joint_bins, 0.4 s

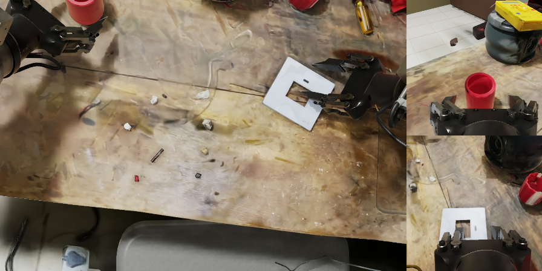R joints -35 48 -28 88 26 -34 -23, 461 -75 17, 29 49 -82, 86 -51 -1, 48. L joints 49 -49 -9 -72 -22 16 37, 568 280 53, 59 -49 -64, -64 -77 0, 88. Camera 289 203 847, 10 -12 -99, -2 -99 12

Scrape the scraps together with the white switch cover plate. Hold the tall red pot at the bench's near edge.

135 127 117 126 137 131 134 125 124 124 131 133 130 127 128 246
